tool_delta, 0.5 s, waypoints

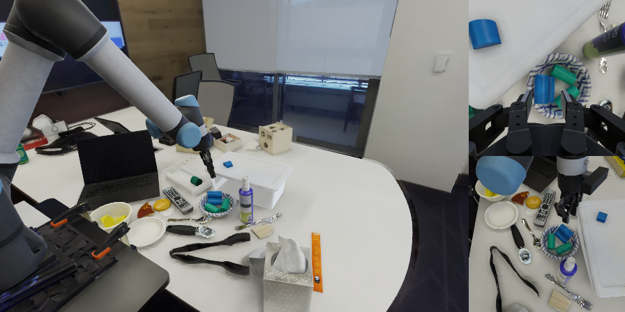R -111 500 842, 24 97 -8, 27 -14 -95, 38. Camera 653, -2 46 89, 100 4 0

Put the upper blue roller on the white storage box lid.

R467489542499499504500
